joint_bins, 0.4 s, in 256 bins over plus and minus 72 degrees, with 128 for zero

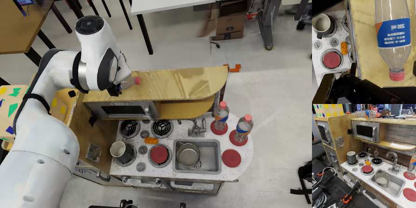R joints 23 31 -24 -74 21 114 92, 754 112 510, 19 15 -97, 98 -9 18, 84. Camera 308 -202 1141, 47 22 -85, 11 -97 -19

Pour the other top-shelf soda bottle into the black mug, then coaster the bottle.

129 138 128 147 124 121 128 255
